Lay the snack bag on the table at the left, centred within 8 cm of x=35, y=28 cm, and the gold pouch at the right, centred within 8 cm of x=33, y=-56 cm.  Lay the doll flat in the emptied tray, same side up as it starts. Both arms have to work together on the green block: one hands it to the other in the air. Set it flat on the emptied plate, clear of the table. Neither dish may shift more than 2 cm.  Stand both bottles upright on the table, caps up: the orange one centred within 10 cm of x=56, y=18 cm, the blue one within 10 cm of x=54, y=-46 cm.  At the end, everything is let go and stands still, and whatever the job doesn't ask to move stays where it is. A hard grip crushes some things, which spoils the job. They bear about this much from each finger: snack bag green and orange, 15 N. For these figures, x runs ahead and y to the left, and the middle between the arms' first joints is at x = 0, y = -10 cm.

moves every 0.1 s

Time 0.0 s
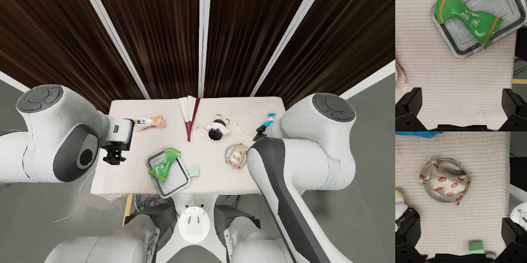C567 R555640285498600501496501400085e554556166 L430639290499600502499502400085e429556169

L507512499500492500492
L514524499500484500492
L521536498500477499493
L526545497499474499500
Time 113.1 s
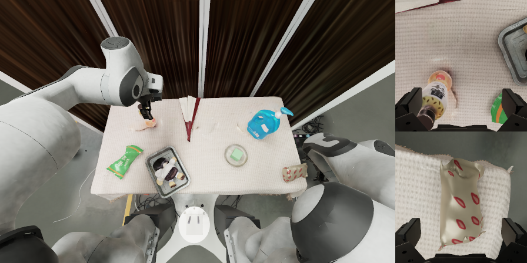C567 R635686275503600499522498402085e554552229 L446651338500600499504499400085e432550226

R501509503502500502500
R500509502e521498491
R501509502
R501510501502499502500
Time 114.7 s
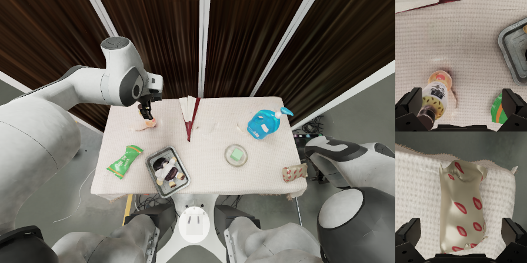C567 R636690276500600500522500402085e562552227 L446651338500600499504499400085e432550226

hold
hold
hold
hold
hold
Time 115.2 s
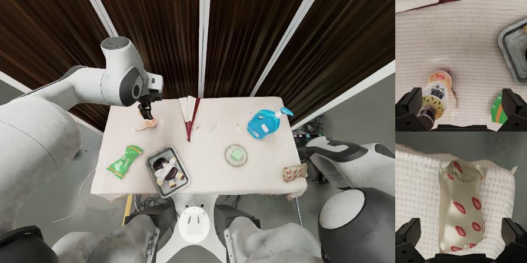C567 R636690275500600501522501403085e563552227 L446651338500600499504499400085e432550226

hold
hold
hold
R500504499503500501500
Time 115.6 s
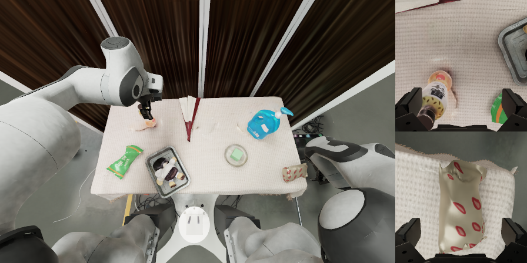C567 R636690275500600501523501403085e563552227 L446651338500600499504499400085e432550226

R501508497507501502500
R502512496510501502500
R502515495513502503500
R502522495516502504500
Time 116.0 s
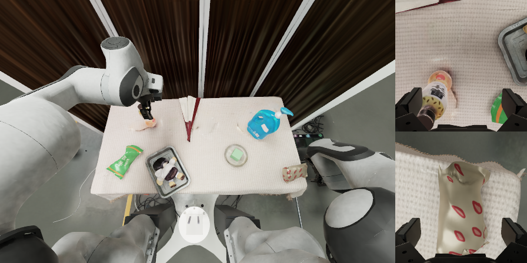C567 R637693275498599510523510403085e565552227 L446651338500600499504499400085e432550226

R502529496517503505500
R502524495512502503500
R504528495504502501500
R502530499
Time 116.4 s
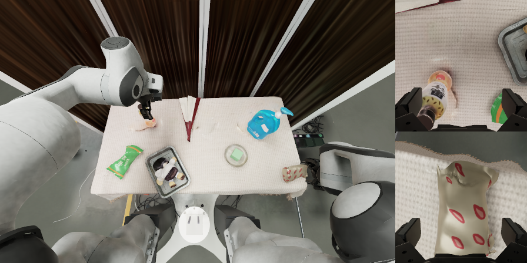C567 R637698274495597526521526406085e568553229 L446651338500600499504499400085e432550226

R500532504
R502533505497501500500
R505531504497501500500
R506528503497501500500
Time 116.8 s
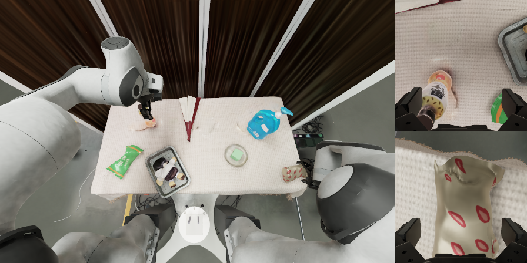C567 R636703275496597525522526406085e568556236 L446651338500600499504499400085e432550226

R507523502497501501500
R505521503
R504520504
R503521504
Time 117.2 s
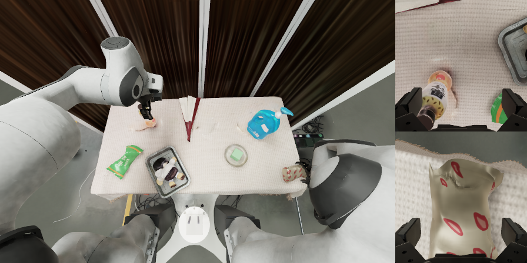C567 R636706275496597524522524405085e568558240 L446651338500600499504499400085e432550226

R502522504
R502520503
R502518503
R502516503
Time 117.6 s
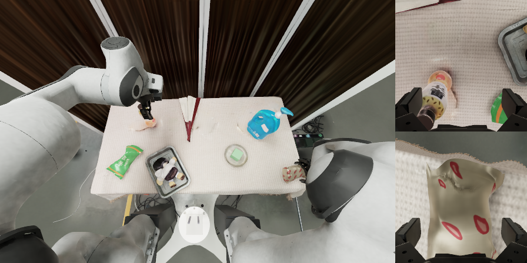C567 R636708275496597523522524405085e569559243 L446651338500600499504499400085e432550226

R502514503
R502514503
R502513501
R503511498
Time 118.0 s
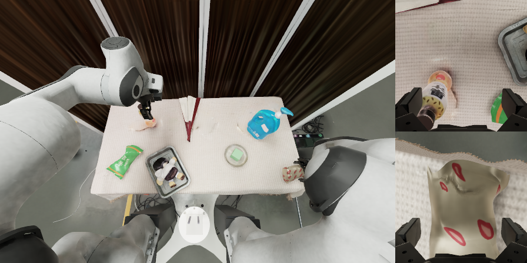C567 R637710277495597524521525405085e569561245 L446651338500600499504499400085e432550226

R502508498
R501504498
hold
R499497501
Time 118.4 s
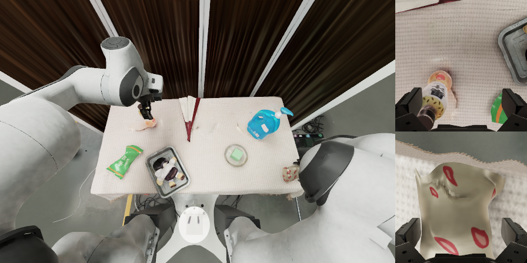C567 R637712276495597522521523405085e570563248 L446651338500600499504499400085e432550226

R498496501
R498496501
R498496501
R498496501
R498496501
R498496501
R498496501
R498497500
R498498499
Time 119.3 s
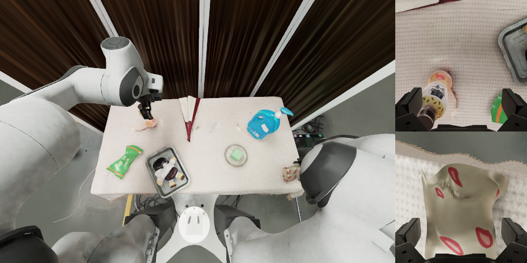C567 R637711277495597523521524405085e570563247 L446651338500600499504499400085e432550226

R498499497
R498500496
R498500496
R499500497
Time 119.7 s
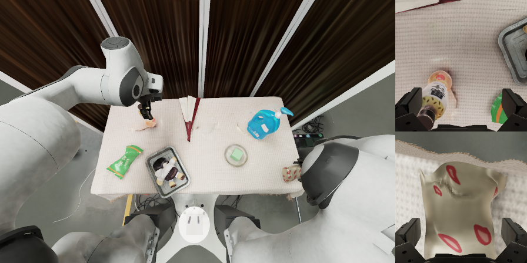C567 R637711276494597524520524405085e570562247 L446651338500600499504499400085e432550226

hold
hold
hold
hold
R500500500500500499460
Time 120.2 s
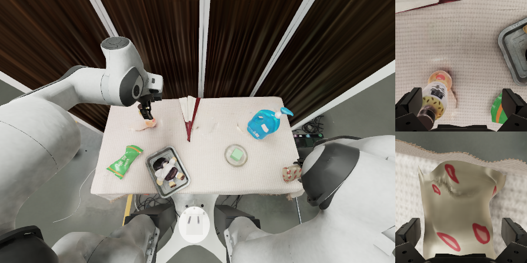C567 R637711276494597524520524405084e570562247 L446651338500600499504499400085e432550226

R500500500500500499460
R500500500500500499460
R500500500500500500460
R499502499500500500460
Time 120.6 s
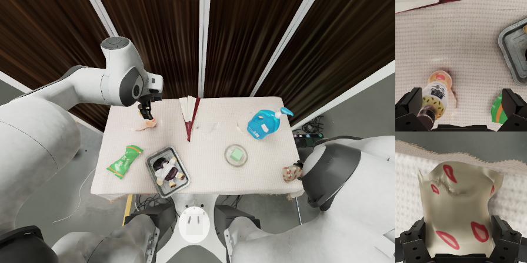C567 R637711276495597524521524405062e570562246 L446651338500600499504499400085e432550226

R500502500500500500460
R500502500500500500460
hold
hold
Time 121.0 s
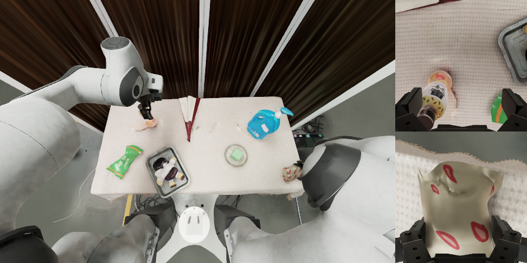C567 R637711276495597524521525405062e569562246 L446651338500600499504499400085e432550226

hold
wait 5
R499489501
R498477501
R484476507
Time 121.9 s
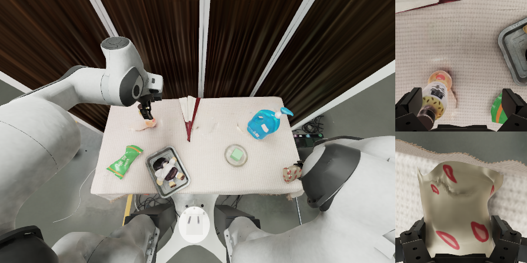C567 R637710276495597523522523405062e569561245 L446651338500600499504499400085e432550226

R470476514
R460481517
R453486518
R452489517
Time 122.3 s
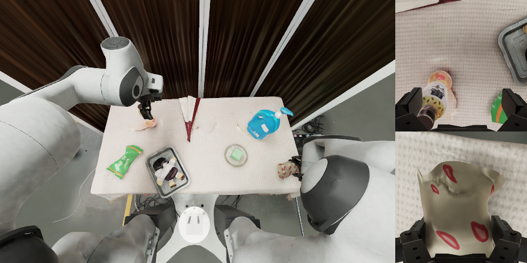C567 R627706281496597523522524405062e564557240 L446651338500600499504499400085e432550226

R455491516
R467492512
R473496511
R478498510501503501490
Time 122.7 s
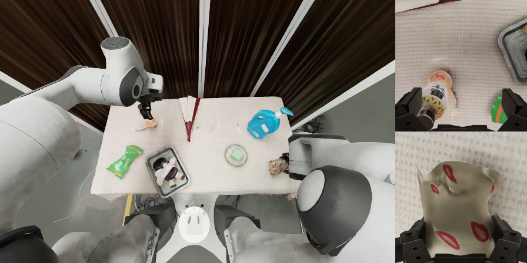C567 R617706285495597522523523405062e561556237 L446651338500600499504499400085e432550226

R480500509501503501490
R481501509501503500490
R484501509501503500490
R489500506
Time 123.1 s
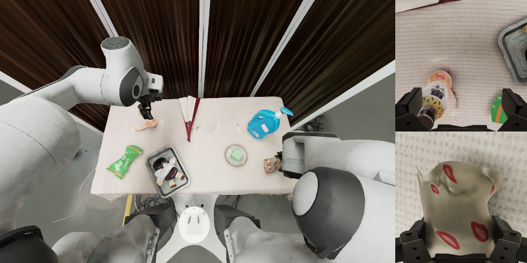C567 R610707287494597523522524405062e560556238 L446651338500600499504499400085e432550226

R495502504
R500504502
R502507501
R504508500
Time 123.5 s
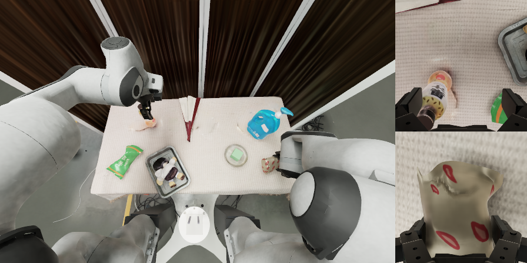C567 R608708288494597524520525405062e559556239 L446651338500600499504499400085e432550226

R505509500e503506512
R506510501e503507514
R507507503
R509505504
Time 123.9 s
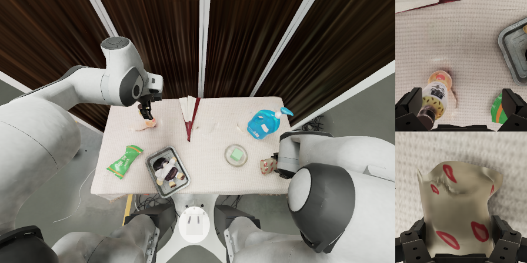C567 R607710286494597524520524405062e559557240 L446651338500600499504499400085e432550226

R510502506
R510501507
R510501506
R510501506
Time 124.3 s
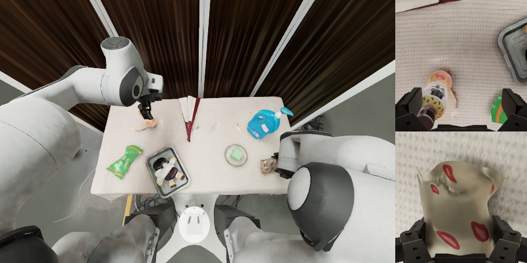C567 R608711287494597524520524405062e559557241 L446651338500600499504499400085e432550226

R508502505
R506502503
R502502502
hold
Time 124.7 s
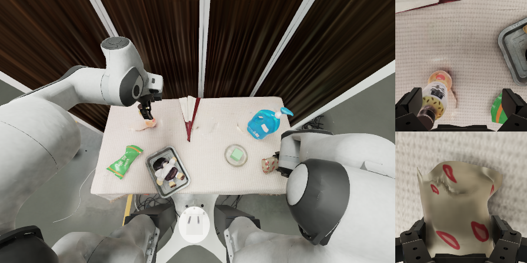C567 R610711288495597524520524405062e560558242 L446651338500600499504499400085e432550226

hold
hold
hold
R499501499500500500523
R499501499500500500523
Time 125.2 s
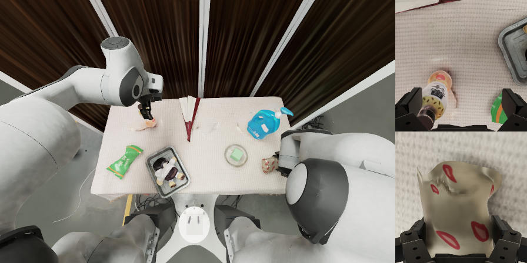C567 R610711288495597524520524405065e560558242 L446651338500600499504499400085e432550226

R499500499500500500523
R499500499500500501518
hold
R500497502
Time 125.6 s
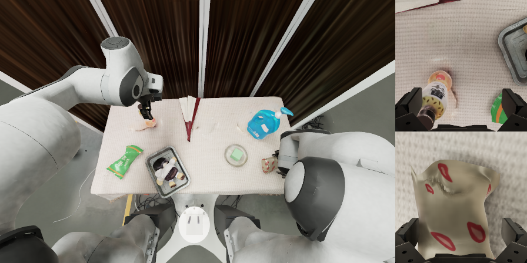C567 R610712287496597523520523405085e559558243 L446651338500600499504499400085e432550226

R500497502
R500497502
R499497501
R499498500
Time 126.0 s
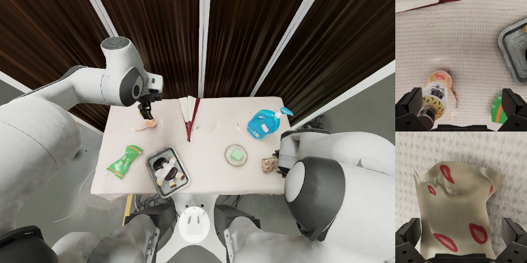C567 R610712288495597523520524405085e560558243 L446651338500600499504499400085e432550226

R499498500
R499498500
R499498500
R499498500
R499498500
R499498500
R500486497
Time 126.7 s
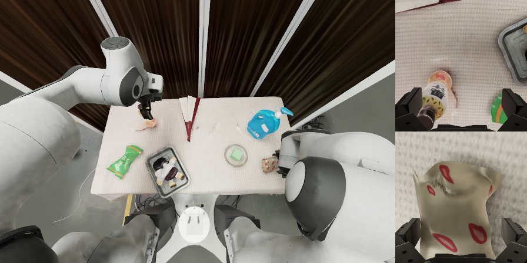C567 R610711288495597523520524405085e560558242 L446651338500600499504499400085e432550226

R500474495
R499462491
R495453488500501500500
R494452489496501499500
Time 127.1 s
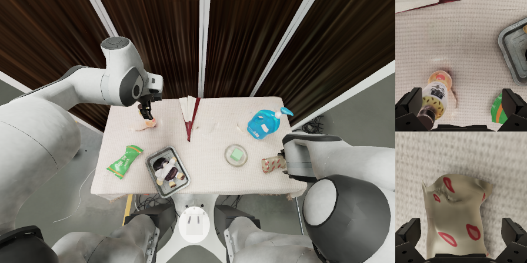C567 R614703286495598520522520405085e563554232 L446651338500600499504499400085e432550226

R493453491492502498500e522480406
R497454495485502496500e515486423
R505453496479502494500e507491443
R508462495481502494500e502495460
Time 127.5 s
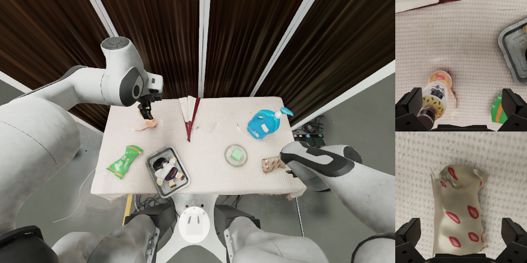C567 R612694285494599510523511403085e567550215 L446651338500600499504499400085e432550226

R511470495485503493500e499497474
R511479499491503494500
R505491502496502497500
R499499502
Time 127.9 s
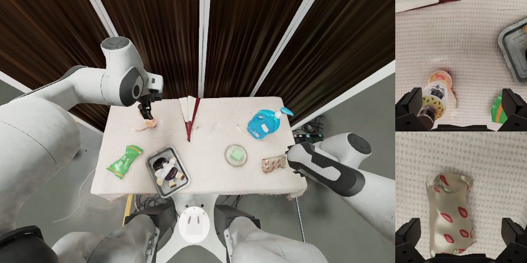C567 R615687284499600501521502402085e567549208 L446651338500600499504499400085e432550226

R497502502
R497502502
R498501503
R498501502
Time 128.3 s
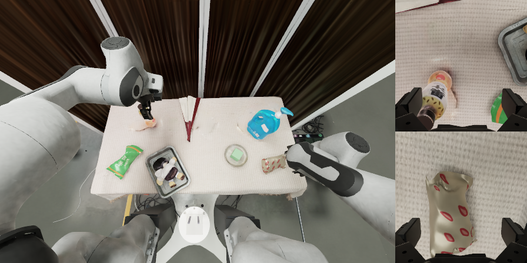C567 R615687284499600500521501402085e567549209 L446651338500600499504499400085e432550226

R500502501
R502502500
R503502500
R503502500
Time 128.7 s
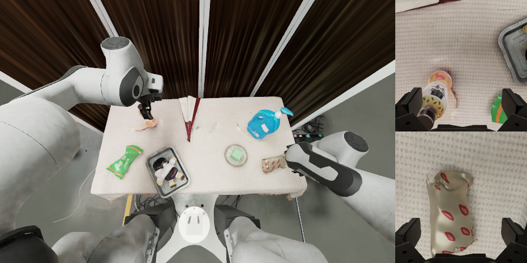C567 R614687284500600500520500402085e567549209 L446651338500600499504499400085e432550226

R502502500
R502501501
hold
hold
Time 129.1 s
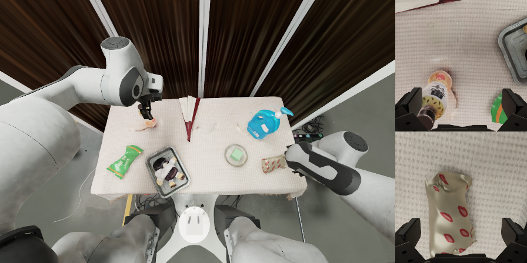C567 R615687284500600499520499402085e567549209 L446651338500600499504499400085e432550226

hold
hold
hold
hold
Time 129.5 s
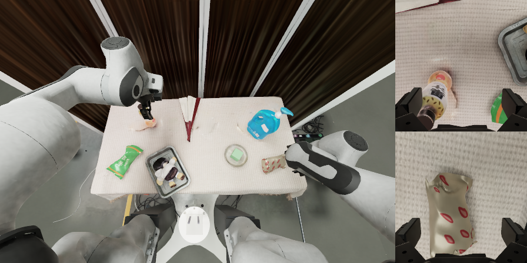C567 R615687284500600499520499402085e567549210 L446651338500600499504499400085e432550226

hold
hold
hold
hold
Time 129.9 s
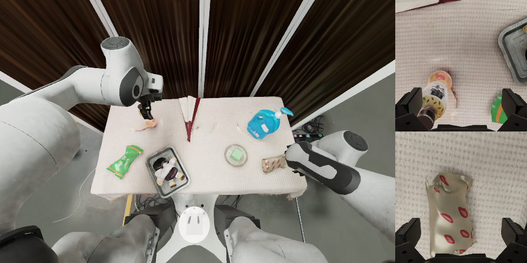C567 R615687284500600499520499402085e567549210 L446651338500600499504499400085e432550226

hold
hold
hold
hold
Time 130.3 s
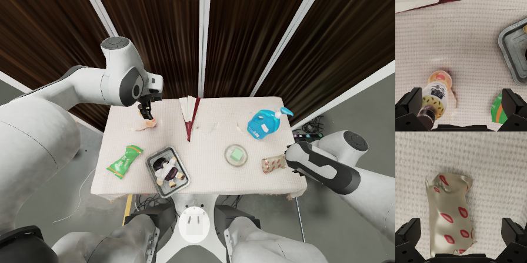C567 R615687284500600499520499402085e567549210 L446651338500600499504499400085e432550226

done
